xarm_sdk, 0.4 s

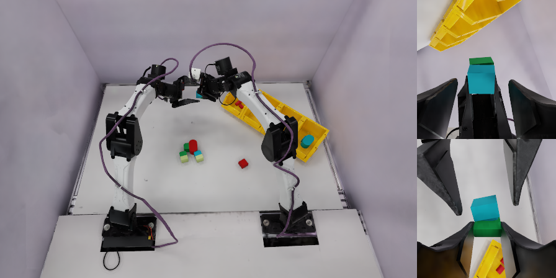R 507 9 203, 40 68 -62, 91 -20 37, 31. L 516 46 191, 25 -80 -54, 90 -2 44, 67. Camera -171 6 947, 51 -1 -86, -2 -100 0
right.set_servo_cartesian([506.9, 8.8, 202.7, 149.3, -44.2, 100.1])
right.set_gripper_position(279)
left.set_servo_cartesian([515.9, 45.6, 191.1, 140.9, 45.5, 58.5])
left.set_gripper_position(606)

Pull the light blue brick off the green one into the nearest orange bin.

right.set_servo_cartesian([507.9, 9.1, 204.0, 148.8, -44.2, 100.2])
right.set_gripper_position(0)
left.set_servo_cartesian([519.9, 45.6, 182.6, 141.5, 45.0, 59.8])
left.set_gripper_position(0)
